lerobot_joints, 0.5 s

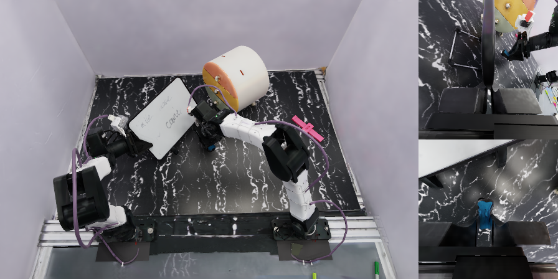R joints 45 119 90 -36 3 8, 335 23 48, 34 26 -90, 60 -80 -1, 21. L joints 19 80 28 16 62 -4, 305 249 100, 64 -72 -27, -50 -65 57, 5. Camera -187 11 955, 51 0 -86, -1 -100 -1
{"right_j1.pos": 44.8, "right_j2.pos": 118.7, "right_j3.pos": 90.3, "right_j4.pos": -36.2, "right_j5.pos": 2.5, "right_j6.pos": 8.3, "right_grip.pos": 24, "left_j1.pos": 18.6, "left_j2.pos": 79.8, "left_j3.pos": 28.0, "left_j4.pos": 15.5, "left_j5.pos": 61.9, "left_j6.pos": -3.8, "left_grip.pos": 5}

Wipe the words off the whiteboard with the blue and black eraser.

{"right_j1.pos": 42.8, "right_j2.pos": 115.0, "right_j3.pos": 89.8, "right_j4.pos": -20.1, "right_j5.pos": -1.3, "right_j6.pos": 2.7, "right_grip.pos": 0, "left_j1.pos": 18.6, "left_j2.pos": 79.7, "left_j3.pos": 28.0, "left_j4.pos": 15.7, "left_j5.pos": 61.9, "left_j6.pos": -3.8, "left_grip.pos": 0}
